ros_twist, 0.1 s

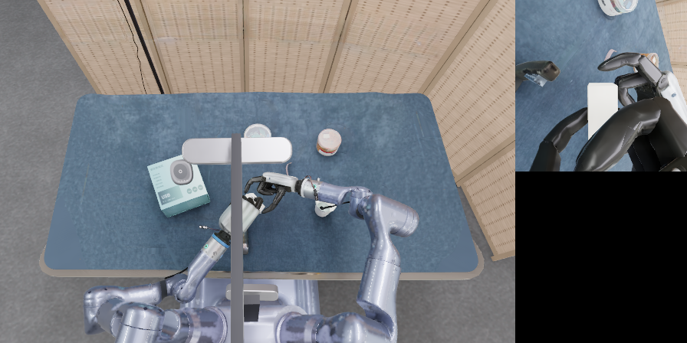R 369 10 190, -66 74 -12, 75 65 -12, 81, tips -15 78 136, -24 143 147, -31 83 98, -43 82 79, -60 84 69. L 359 20 195, 58 -42 -70, 51 -48 72, 22, tips -1 89 120, 15 110 151, 20 80 97, 33 82 79, 48 86 68. Camera 16 -7 1215, 40 2 -91, 4 -100 0

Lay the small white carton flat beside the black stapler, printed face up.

right_twist: {linear: {x: 0.007, y: 0.006, z: 0.005}, angular: {x: 0.00, y: 0.08, z: 0.03}}
right_gripper: {position: 0.043}
right_thumb: {thumb_x: 0.009, thumb_y: 0.042, thumb_z: -0.039}
right_index: {index_x: -0.012, index_y: -0.084, index_z: 0.002}
right_middle: {middle_x: 0.000, middle_y: 0.000, middle_z: 0.000}
right_ring: {ring_x: 0.000, ring_y: 0.000, ring_z: 0.000}
right_little: {little_x: 0.000, little_y: 0.000, little_z: 0.000}
left_twist: {linear: {x: 0.000, y: 0.000, z: 0.000}, angular: {x: 0.00, y: 0.00, z: 0.00}}
left_gripper: {position: 0.000}
left_thumb: {thumb_x: 0.000, thumb_y: 0.000, thumb_z: 0.000}
left_index: {index_x: 0.000, index_y: 0.000, index_z: 0.000}
left_middle: {middle_x: 0.000, middle_y: 0.000, middle_z: 0.000}
left_ring: {ring_x: 0.000, ring_y: 0.000, ring_z: 0.000}
left_little: {little_x: 0.000, little_y: 0.000, little_z: 0.000}
